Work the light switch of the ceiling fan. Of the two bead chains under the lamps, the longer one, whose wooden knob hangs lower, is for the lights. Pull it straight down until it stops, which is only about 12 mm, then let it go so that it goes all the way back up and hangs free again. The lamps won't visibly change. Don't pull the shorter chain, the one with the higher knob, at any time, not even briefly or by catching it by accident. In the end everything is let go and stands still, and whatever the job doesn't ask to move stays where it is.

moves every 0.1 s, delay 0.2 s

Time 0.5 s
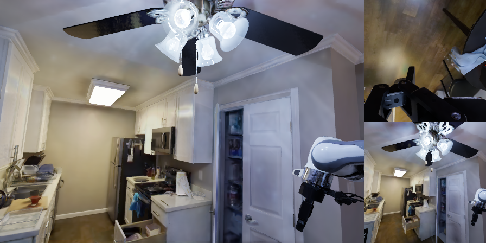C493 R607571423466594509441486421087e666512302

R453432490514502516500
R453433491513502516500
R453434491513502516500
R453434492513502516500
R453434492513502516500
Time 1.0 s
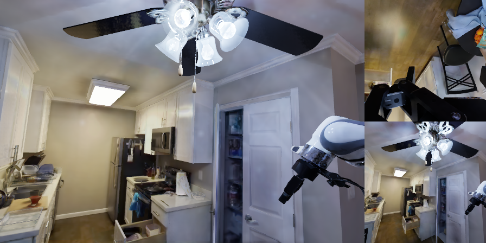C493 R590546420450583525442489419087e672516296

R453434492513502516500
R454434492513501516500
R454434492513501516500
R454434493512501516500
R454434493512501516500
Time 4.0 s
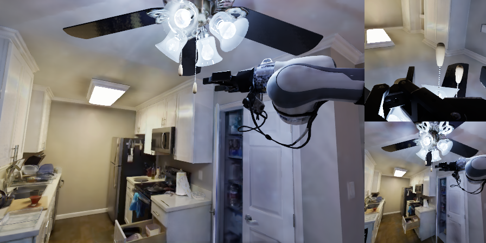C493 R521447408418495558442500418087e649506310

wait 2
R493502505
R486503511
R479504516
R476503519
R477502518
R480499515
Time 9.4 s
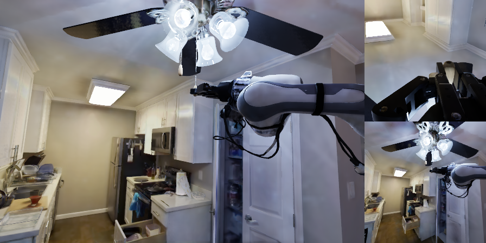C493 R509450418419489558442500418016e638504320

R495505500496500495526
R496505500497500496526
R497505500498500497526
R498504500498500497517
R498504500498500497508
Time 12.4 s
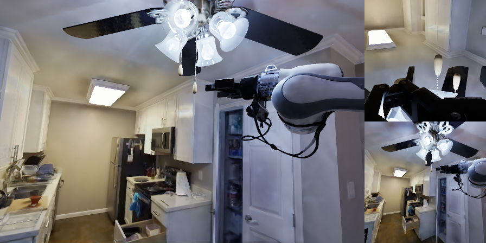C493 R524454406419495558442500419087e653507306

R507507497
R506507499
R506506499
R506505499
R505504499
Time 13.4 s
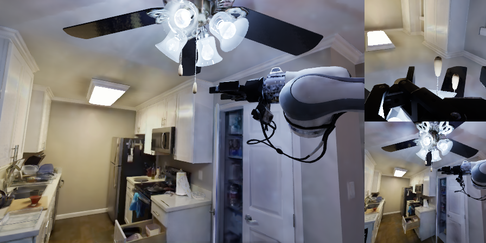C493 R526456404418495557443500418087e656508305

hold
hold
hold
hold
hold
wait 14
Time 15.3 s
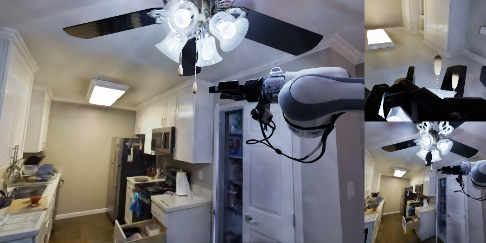C493 R526456404418495557443500418087e656508306

done
